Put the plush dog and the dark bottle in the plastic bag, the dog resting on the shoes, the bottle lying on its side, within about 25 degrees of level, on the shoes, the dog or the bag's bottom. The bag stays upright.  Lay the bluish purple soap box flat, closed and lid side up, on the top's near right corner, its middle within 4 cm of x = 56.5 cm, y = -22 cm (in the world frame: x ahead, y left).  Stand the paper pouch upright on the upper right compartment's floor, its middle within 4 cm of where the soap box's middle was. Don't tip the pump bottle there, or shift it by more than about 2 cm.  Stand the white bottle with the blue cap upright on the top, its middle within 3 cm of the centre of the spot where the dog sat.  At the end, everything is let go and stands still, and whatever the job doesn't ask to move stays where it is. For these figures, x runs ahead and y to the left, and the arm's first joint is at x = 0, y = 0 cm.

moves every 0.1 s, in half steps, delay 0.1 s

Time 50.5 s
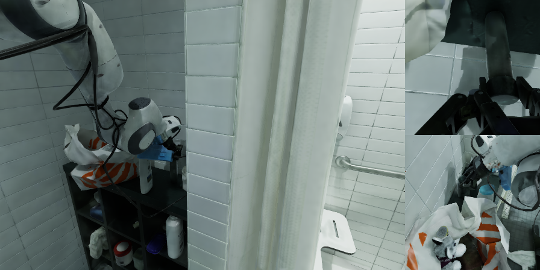C519 R468599449519581555404504527036e426479337

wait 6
R501476497498502501490
R505452496496502500490
R506414490492504497490
R508380485492508497490
R501360466489512501490
R495352444487516506490
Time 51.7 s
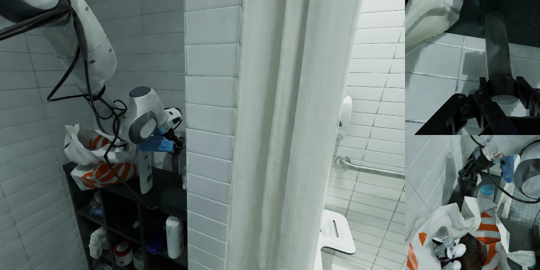C519 R471589448521583551404507528036e421474333

R491358418486518511490
R490366398483520515490
R484376390482526518490
R474380388480530519490
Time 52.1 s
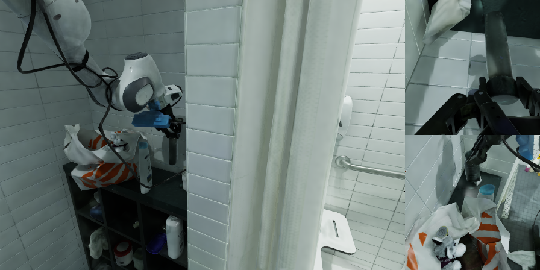C519 R471568438520588543406504535036e412463318

R457398407481538520490
R444414427483544519490
R437434448484548517490
R435450463485550514490
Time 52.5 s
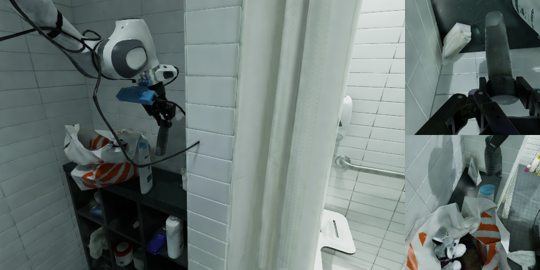C519 R465553424516594531414498551036e407457302

R436456473485552514490
R438456481484554512490
R442450486484554512490
R444448490484554512490
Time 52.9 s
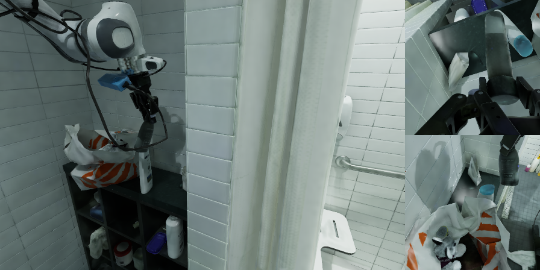C519 R453548417512598519430495571036e404456296

R445448491484554512490
R444450494486554513490
R442456504487554515490
R438464510491554518490
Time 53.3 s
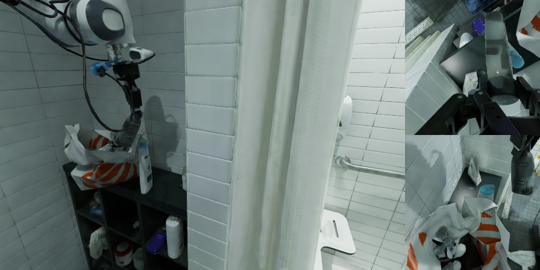C519 R443542412507599508450497587036e403456294

R437476522493554523490
R438486532496552524490
R441498544500552527490
R444508554502552526490
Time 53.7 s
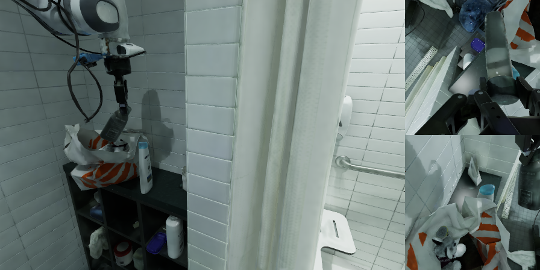C519 R433539412497600505473495596036e402456294

R444516563502552528490
R445520569502552528490
R446522575504554527490
R447524579506554526490
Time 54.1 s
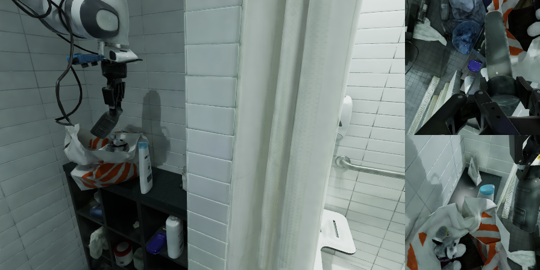C519 R424541416484598508498492600036e403456296

R446524577506554526490
R446526573507554528490
R445528569507554528490
R446528567507554528490
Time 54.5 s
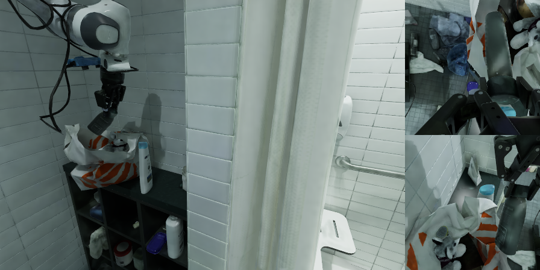C519 R415544424472595516523491597036e403457300

R447528564506554526490
R447528564506554526490
R446532562507554528490
R446536562507554528490
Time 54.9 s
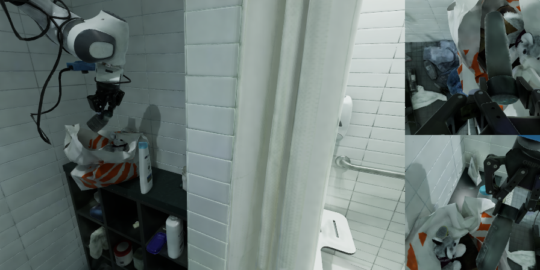C519 R407548431464590526547493588036e402457302

R456556555505548524490
R464574549502540519490
R474580542501532515490
R486588536501524511490
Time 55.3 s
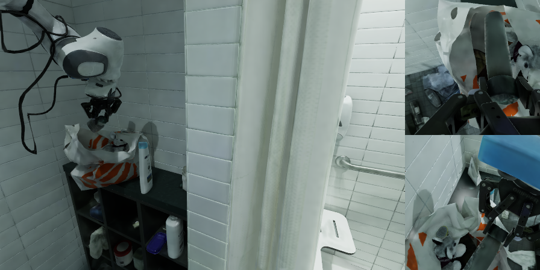C519 R399555436460584537564497577036e402458305

R493594532501518506490
R500588527501512502490
R502586526502506499490
R501580524
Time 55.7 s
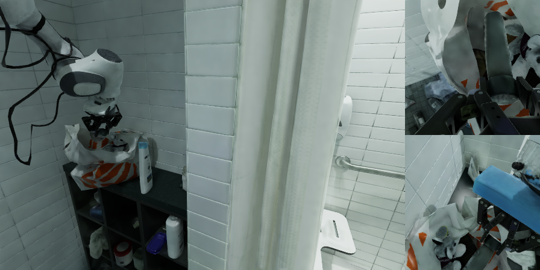C519 R398568437460583539570501572036e402459311

R501570524
R501562524
R501544524
R501536524
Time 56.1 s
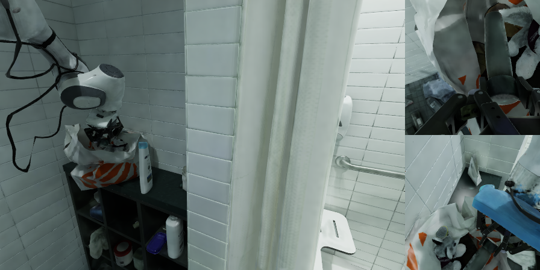C519 R398578437460583539570501572036e402461317

R501530524
R501526524
R501526524
R501526524
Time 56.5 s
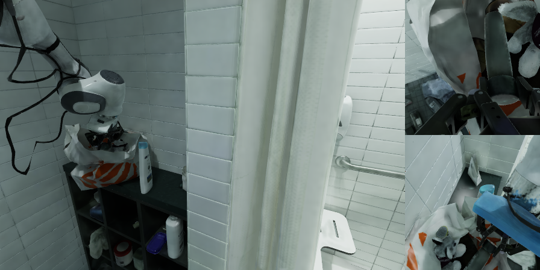C519 R398582437460583539570501572036e402462319

R502528526
R502528526
R502522526
R502516526
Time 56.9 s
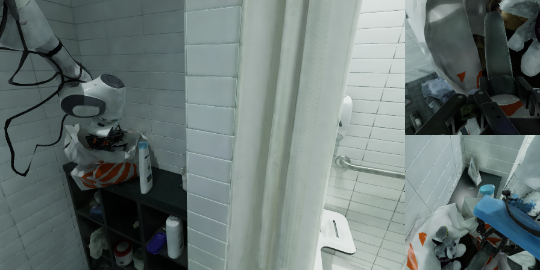C519 R397585437460583539570501572036e403463321

R502510528
R502506528
R502506528
R502506528
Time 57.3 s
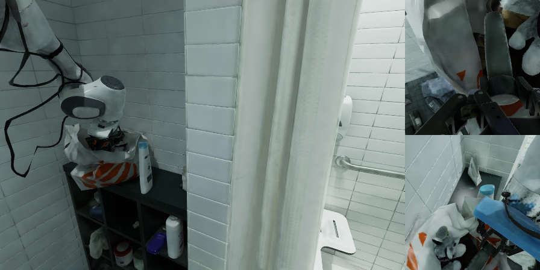C519 R398586437460583539570500572036e403464322

R502506526
R501506520
R502504513
R503500505
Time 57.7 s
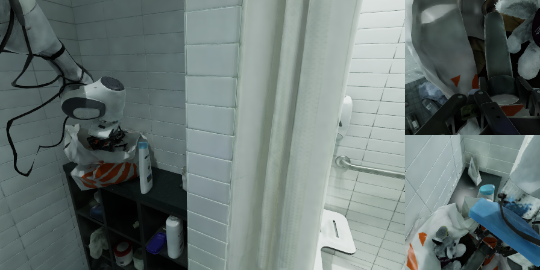C519 R397587439461583540571499571036e403465324

hold
R501496497
R503496496
R500496496
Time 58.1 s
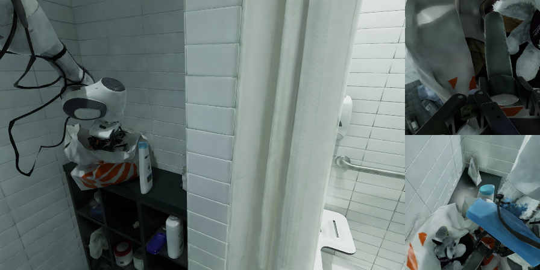C519 R398587440461583540571499571036e403465325

R500496496
R498496496
R498496496
R498498496
R500498496
R500498496
R500498496
R500498496
R498498496
R498498496
R497498495
R499500494
R499500494
R499500494
R500500496
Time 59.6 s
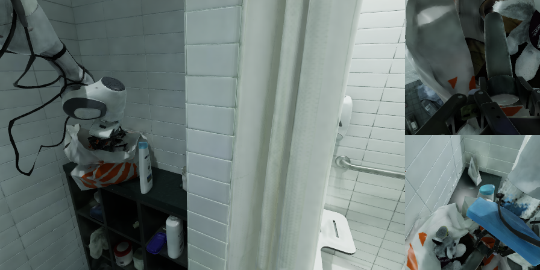C519 R398587440461583541571499571036e403465324

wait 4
R500506500
R500512500
R500514500
R499518503
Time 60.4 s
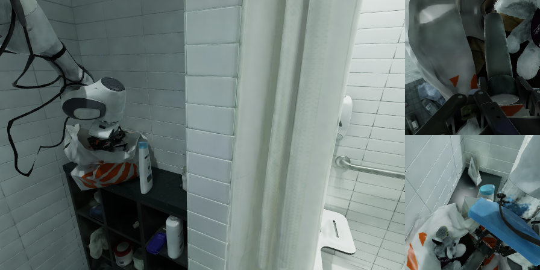C519 R398587439461583540571499571036e403465324

R500522504
R501522506
R502528508
R503532510
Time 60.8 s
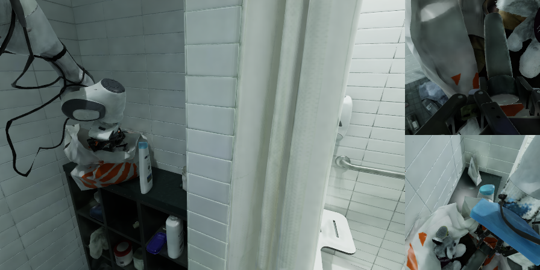C519 R398588439460583540571500571036e403465324

R503530510
R503532512
R504532513
R504532513
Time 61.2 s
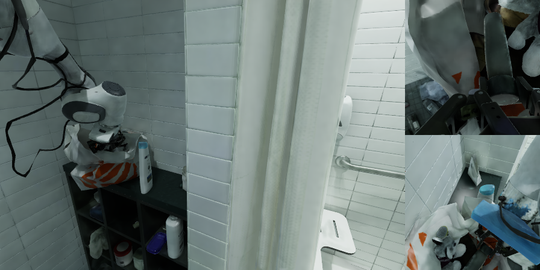C519 R397590438460582540570500571036e403465325

R504538513
R504542513
R504544513
R504548513
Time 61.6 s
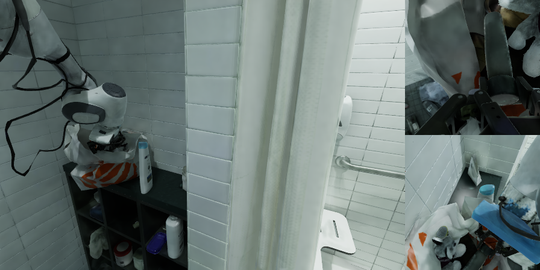C519 R397591438459582541570500571036e403465325

R504552513500502496490
R500500500500500500490
R500500500
hold
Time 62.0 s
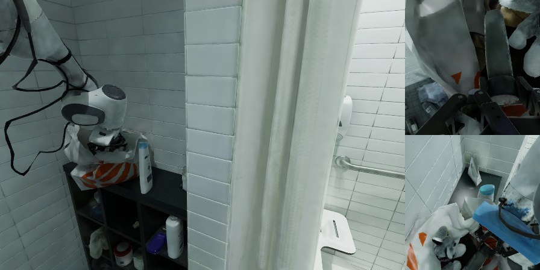C519 R397592438459581541571499571036e403466326

hold
hold
hold
R499502498498500501519
R500502500500500500519
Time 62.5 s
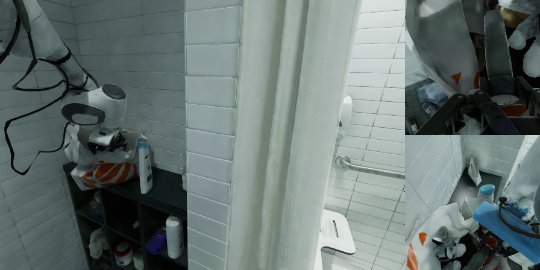C519 R397591438459581542571499571036e403466326

R500502500500500500519
R500502500499500498511
hold
hold
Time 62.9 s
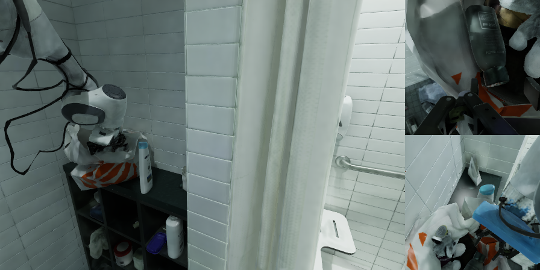C519 R397591438459581542570500571055e404466326

hold
hold
hold
hold
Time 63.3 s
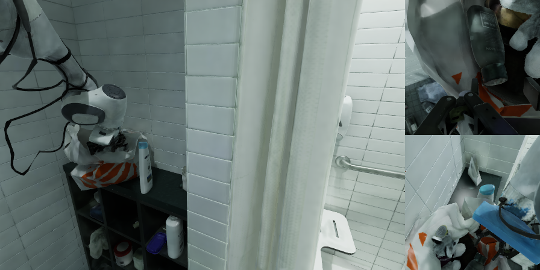C519 R397591438459581541570499571055e404466326

hold
hold
hold
hold
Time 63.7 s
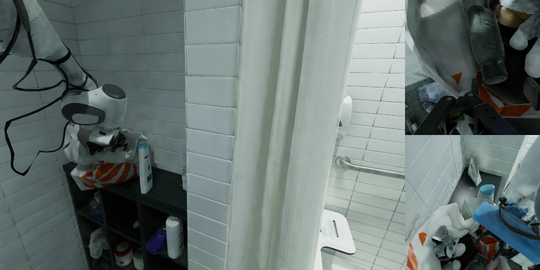C519 R397591438459581541570500571055e403466325

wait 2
R512482492
R521464483
R533434471497496495500
R541410460496490491500
R535404458492476488500
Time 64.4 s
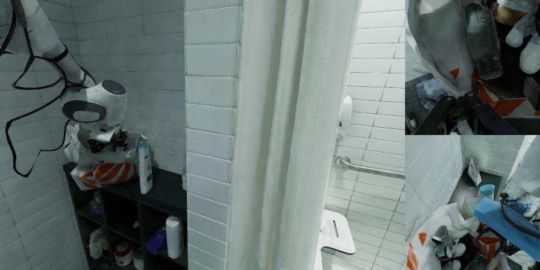C519 R400588437462583540570498572055e403464323

R527410460489464487500
R523422464489458486500
R521432474488456484500
R521434483488454484500
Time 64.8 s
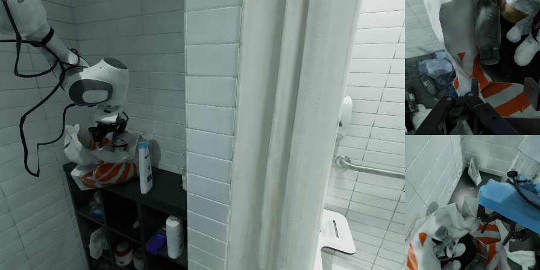C519 R404575432464588530556495583055e403460314

R522436489486452485500
R522436491486452485500
R525436492488452484500
R525446488489448483500
